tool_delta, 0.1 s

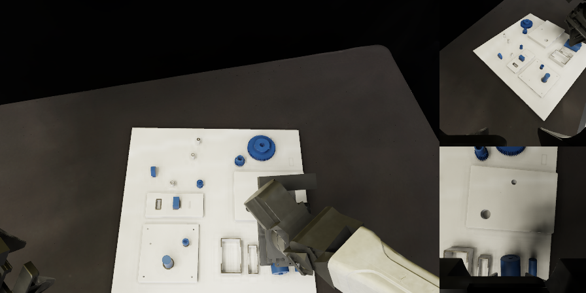R 131 699 138, 0 94 35, 100 -2 7, 42. L -264 575 95, 51 69 52, 71 0 -70, 74. Camera 744, 2 89 46, 100 -3 0

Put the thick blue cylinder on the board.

R492499509503498498500 L500500500500500500500
